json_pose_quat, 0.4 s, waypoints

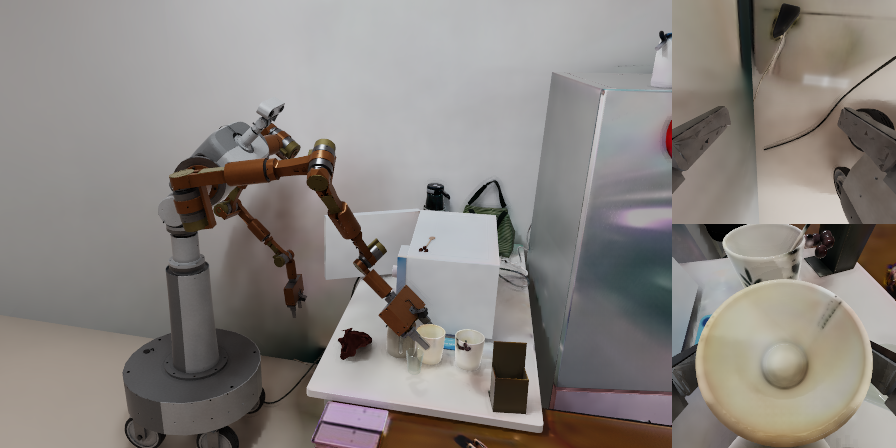R 956 -380 72, 75 -16 -64, -21 -98 0, 84. L 299 469 -369, 10 2 -99, 2 -100 -2, 84. Base. Camera 1028 -1876 954, -21 92 -34, 97 23 0
{"right": {"position": [0.956, -0.380, 0.072], "rotation": [0.045, 0.900, -0.098, 0.423], "gripper": 0.084}, "left": {"position": [0.299, 0.469, -0.369], "rotation": [0.010, -0.999, -0.007, -0.051], "gripper": 0.084}, "base": [0.000, 0.000, 0.000]}

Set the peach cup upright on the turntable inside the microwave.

{"right": {"rotation": [0.046, 0.900, -0.097, 0.423], "gripper": 0.069}}
